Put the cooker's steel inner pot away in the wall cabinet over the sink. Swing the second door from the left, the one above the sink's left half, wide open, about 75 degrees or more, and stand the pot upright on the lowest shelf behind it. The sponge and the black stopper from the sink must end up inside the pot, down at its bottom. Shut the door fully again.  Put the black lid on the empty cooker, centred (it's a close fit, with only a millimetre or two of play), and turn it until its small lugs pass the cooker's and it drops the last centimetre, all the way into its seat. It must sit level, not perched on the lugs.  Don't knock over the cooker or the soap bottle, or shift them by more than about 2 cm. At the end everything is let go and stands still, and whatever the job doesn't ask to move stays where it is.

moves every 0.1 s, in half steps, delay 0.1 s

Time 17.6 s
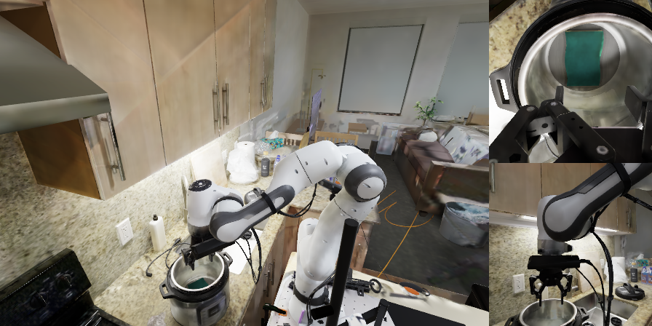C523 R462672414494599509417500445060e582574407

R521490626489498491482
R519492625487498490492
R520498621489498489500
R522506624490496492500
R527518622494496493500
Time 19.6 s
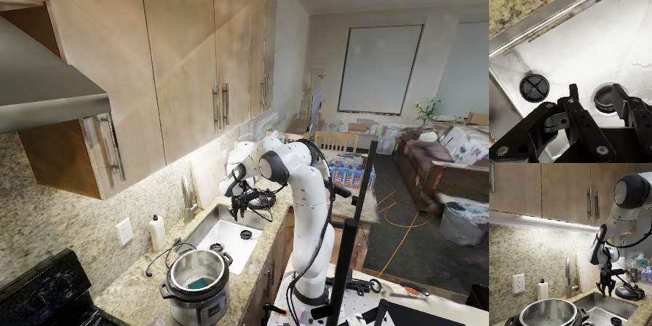C523 R497712534506600501423506437037e537583443

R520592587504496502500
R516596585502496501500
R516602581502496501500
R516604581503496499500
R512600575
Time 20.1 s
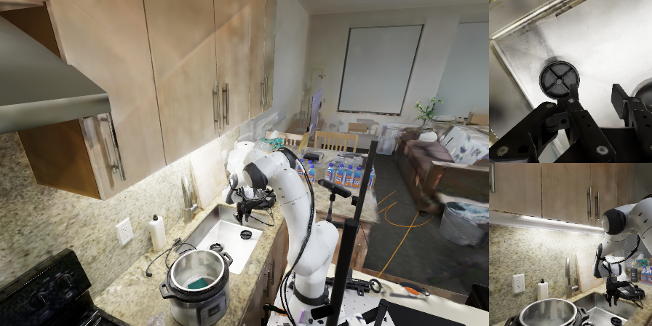C523 R502734553507600504425508434037e526598460

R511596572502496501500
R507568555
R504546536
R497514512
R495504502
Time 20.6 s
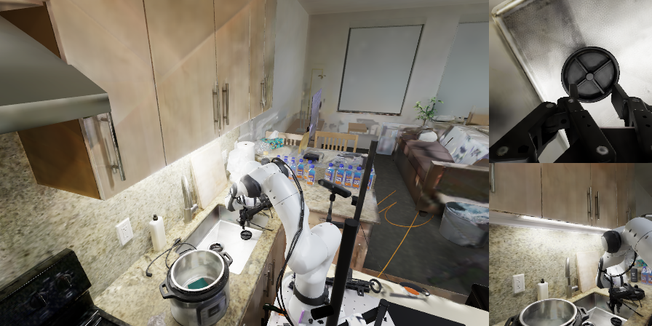C523 R505752567507600505427509433037e523615473

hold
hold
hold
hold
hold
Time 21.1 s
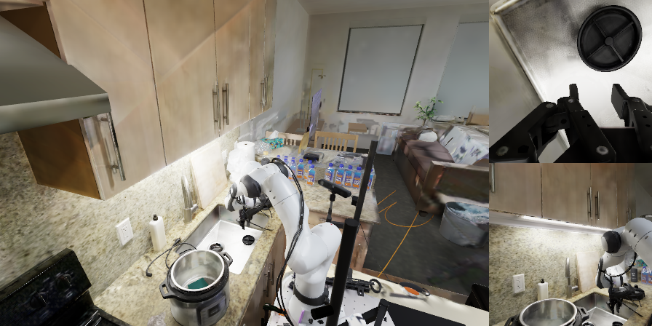C523 R505753567507600505426509433037e523615473

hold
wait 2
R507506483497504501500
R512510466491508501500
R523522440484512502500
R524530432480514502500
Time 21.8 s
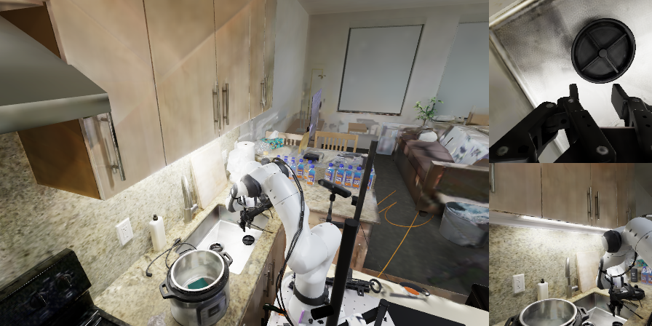C523 R507755562507600500424505435037e524615474

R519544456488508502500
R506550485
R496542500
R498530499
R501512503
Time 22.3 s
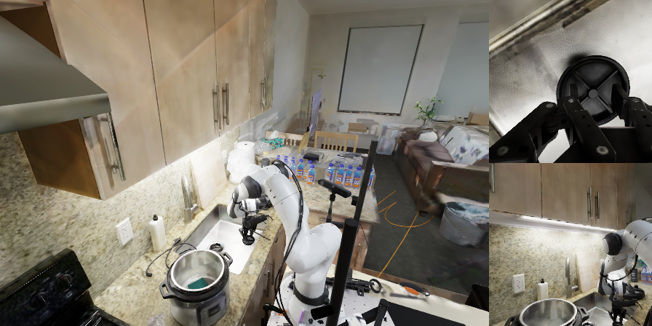C523 R510766554506600493421500439037e524619476

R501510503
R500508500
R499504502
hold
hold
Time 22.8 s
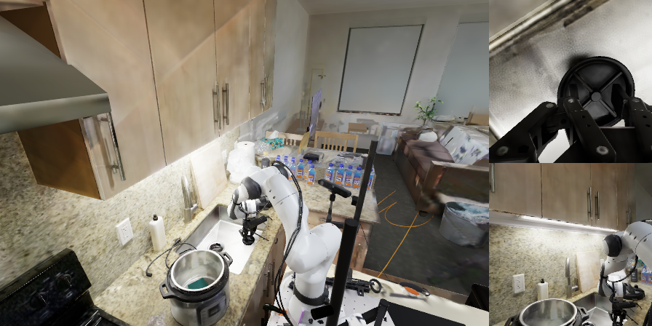C523 R510768554506600493421500439037e524620477

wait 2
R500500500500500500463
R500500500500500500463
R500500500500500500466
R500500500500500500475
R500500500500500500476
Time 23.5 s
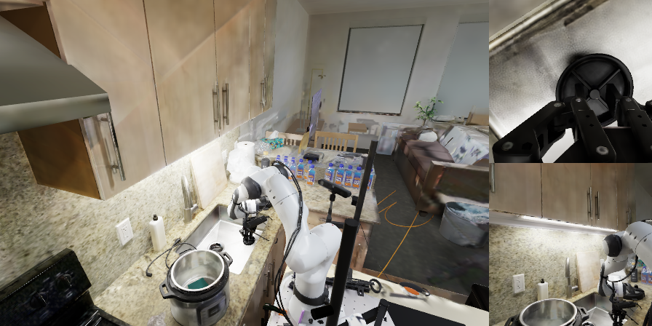C523 R510767554505600493421500439025e524620476

R500500500500500500476
R497482501
R497462501
R496426500
R497406497
R491396479500498500490
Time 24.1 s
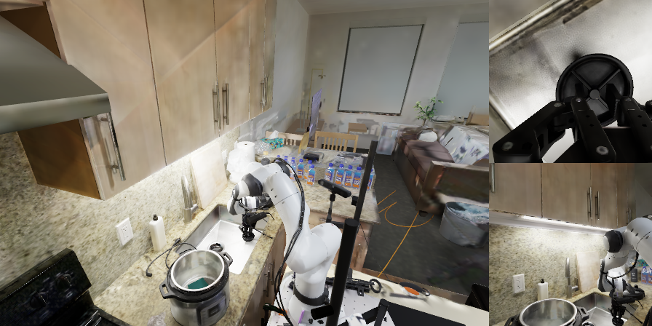C523 R509755555505600493421500439025e526611471

R488398460502496501490
R483398437504494502490
R479394426504492502490
R477392421506492502490
R481394422506492502490
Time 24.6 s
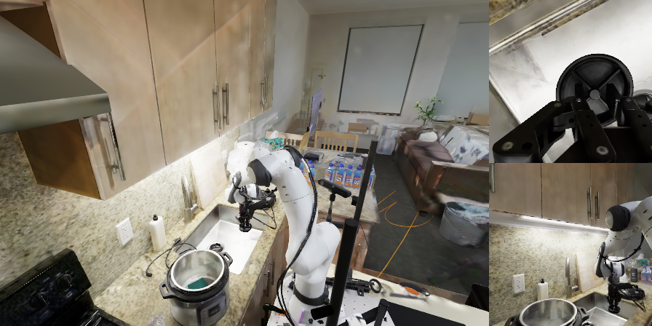C523 R503730542502600495424499435025e532592457

R478402417504492502490
R476406414504494502490
R471414410504494502490
R472418406504494502490
R470426401504494502490
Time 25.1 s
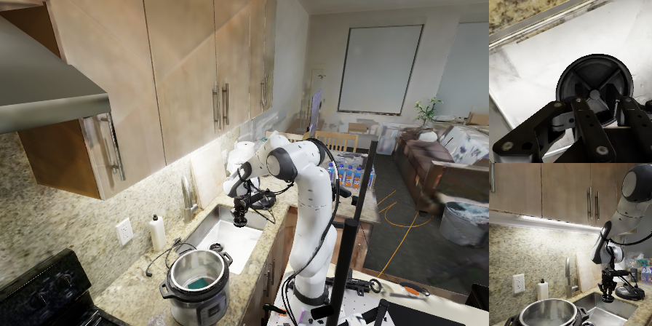C523 R496705520499600499429499429025e548576435

R465430396506494502490
R463440391506494502490
R462444389504494502490
R462444389504494502490
R460442390503496503490
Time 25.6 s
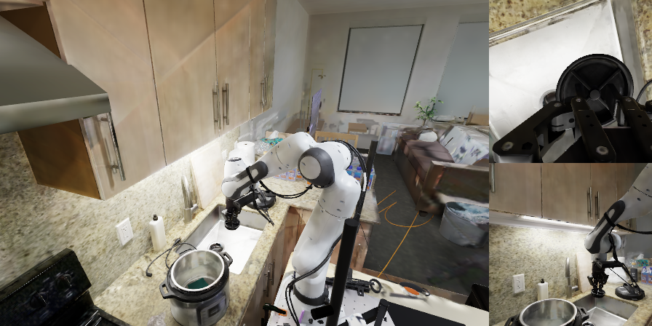C523 R485688492496600502434499425025e567572418

R462442389503496503490
R462442389504494502490
R460446388504496502490
R460452388503496503490
R461466390
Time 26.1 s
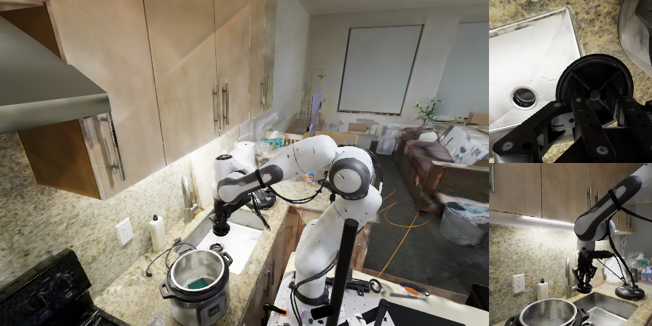C523 R475673463493600505439500421025e581574407

R460474390501496503490
R458484389502496501490
R460490390504496502490
R461498392
R460502394501498503490
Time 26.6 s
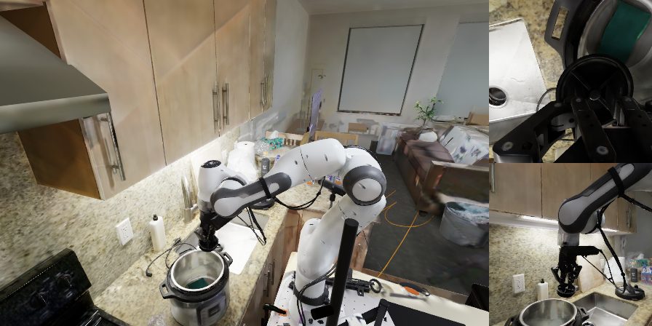C523 R464667430491599507442500418025e584574404

R463518417
R472532438
R483558469502500501490
R492572484
R498582499
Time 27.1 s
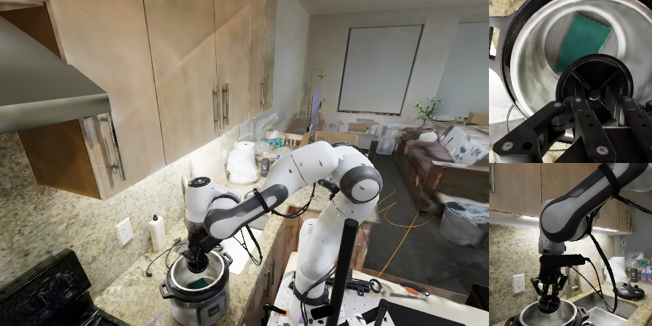C523 R458678416491599507443500418025e576573405

R497580501
R495580502
R495580502
R497572503
R497562501
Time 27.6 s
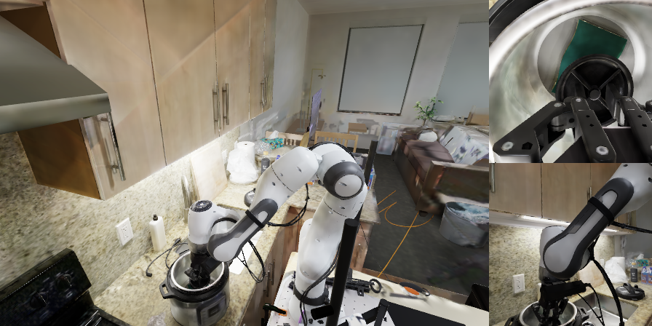C523 R458697416491599507443500418025e567572407

R497542501
R497528501
R497512501
R498504499
R498500499500500500516
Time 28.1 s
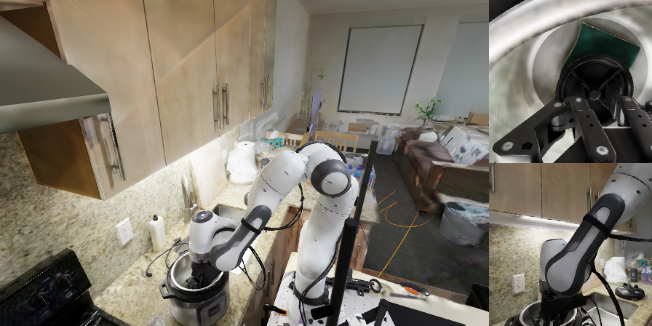C523 R458705416490599507443500418025e559572408

R497498501500500500516
R497498501500500500516
R500500500500500500508
hold
hold
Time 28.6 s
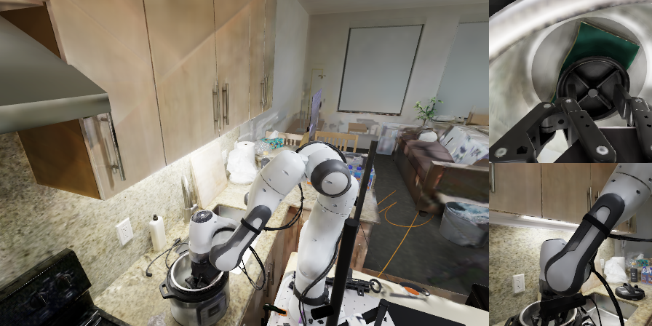C523 R458705416490599507443500418041e560572408

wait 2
R500482500
R500462500
R503420499
R506392496500500500500
R510376498
R511380500499500502500
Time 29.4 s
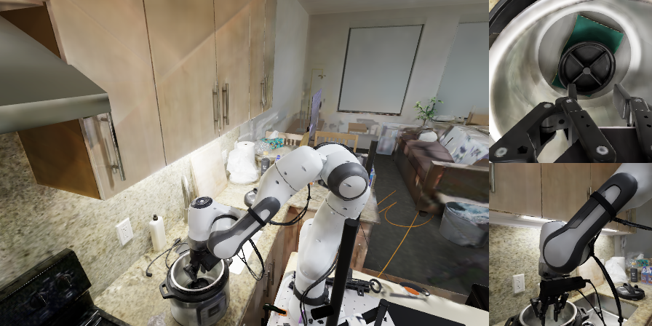C523 R458684416489599508443500418040e574573405

R516390520502498505500
R525396534504496506500
R542404559507494509500
R549406575510492513500
R555410586511492515500
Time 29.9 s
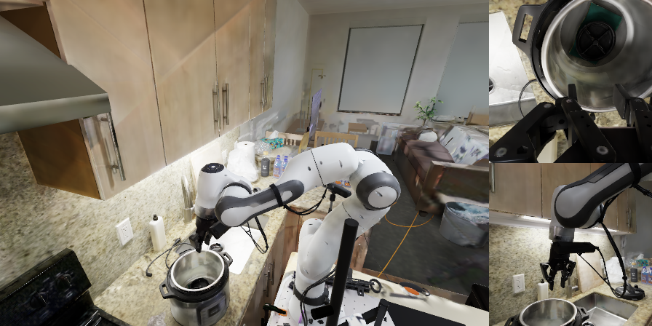C523 R463659425482598512446500416040e593578401

R556414584509492515500
R554412583509492515500
R551412584509490515500
R550410582509490515500
R550410582509492515500
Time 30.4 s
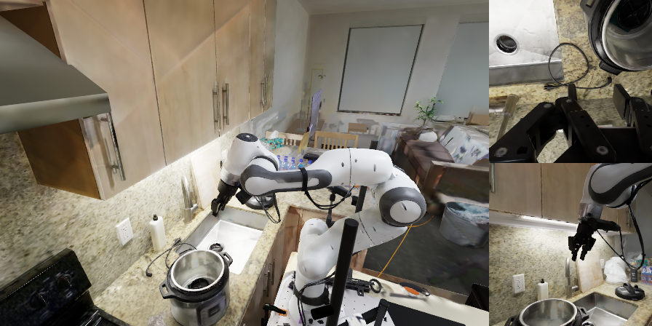C523 R478633450465592519454501411040e612589397

R543408583509494515500
R539408582509496515500
R530408582509496515500
R526406583509498515500
R518402581509500515500
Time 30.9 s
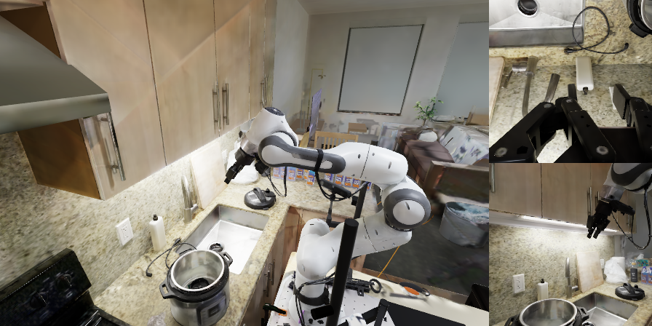C523 R486611470452584525457502410040e617593397

R513400583507500514500
R504400582506502516500
R500398582506502516500
R491396579506504516500
R488394580506506516500
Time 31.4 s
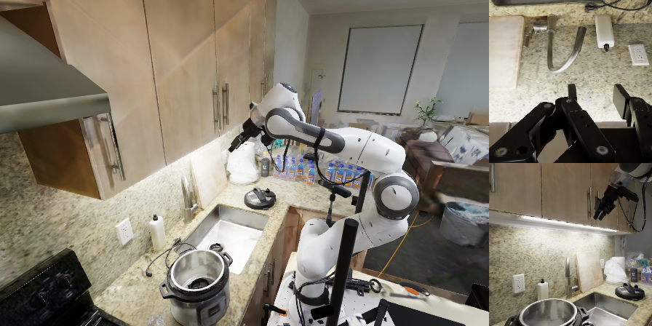C523 R489584491442574533454503411040e612588403

R486394581506506516500
R486394579506506518500
R487396577506506516500
R486400574506506516500
R488428554504504510500
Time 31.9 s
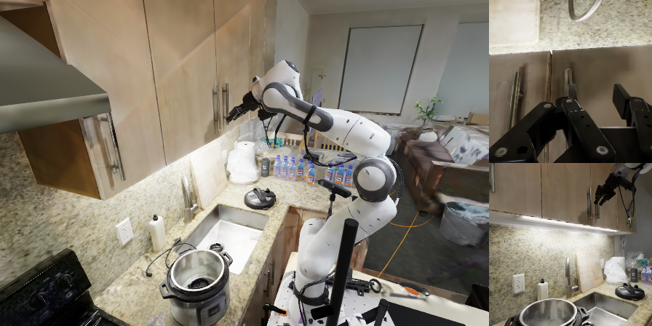C523 R485555514433561543447501415040e600580412

R492454534501502507500
R498482510
R501492503
hold
hold
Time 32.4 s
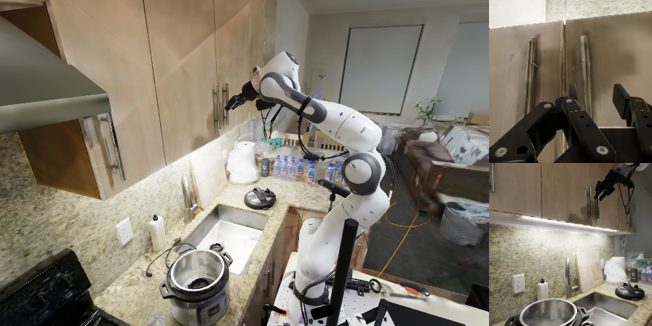C523 R485549519432559544446500416040e594577416

hold
R489498506
R477498514
R459498524
R451496529
R458494528
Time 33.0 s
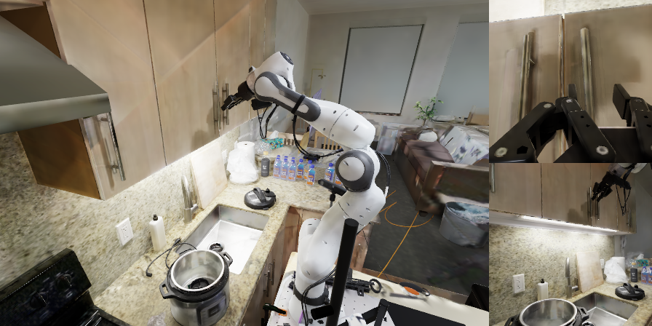C523 R479549522432559544446500416040e591576418

R466494525
R478496517
R479498513
R489500506
R497498503
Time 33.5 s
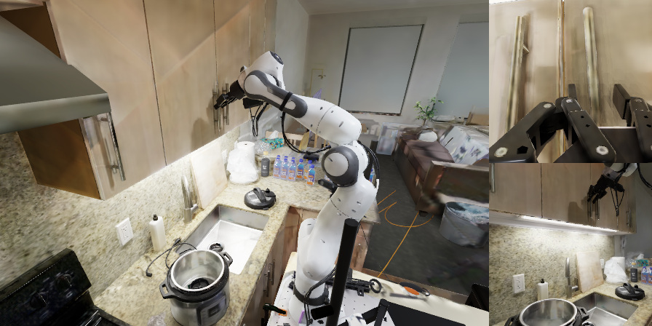C523 R471548527432559544446500416040e583574421

R502498501500498500460
R502498501500498500460
R500500500500500500464
R500500500500500500473
R500500500500500500483
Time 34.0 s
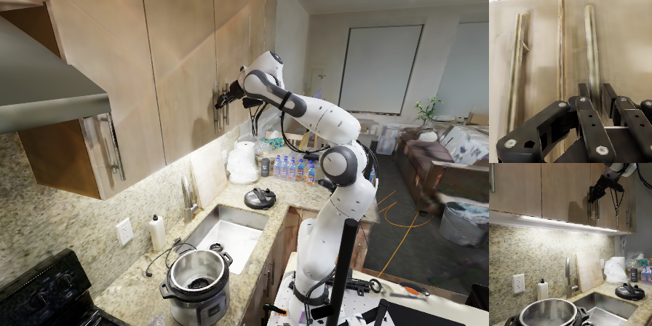C523 R471548527432559543446500416013e583574422

R502500501500500500488
R502500501500500500488
R518500493500502500488
R536500482500504500490
R575500456500508500490
R601500436499510497490
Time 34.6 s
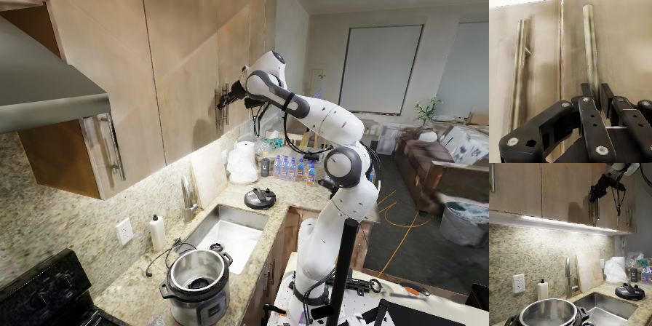C523 R475548525433559545445500417013e586575419

R608502418499512497490
R601500415499512497490
R587500411501512498490
R582500402501510498490
R575500393500512500490
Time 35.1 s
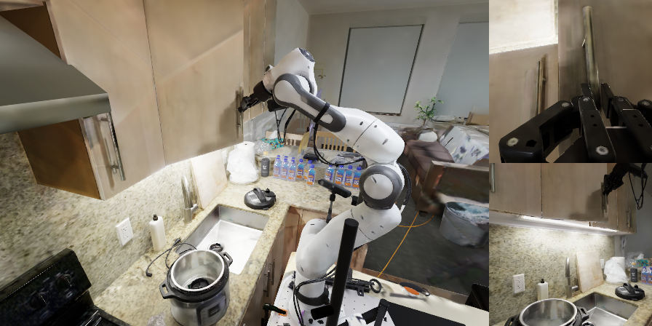C523 R500548504438561550437500423013e605584403

R569500388500512500490
R557500385501512498490
R550500382499510497490
R539500377499510497490
R531500374498510499490
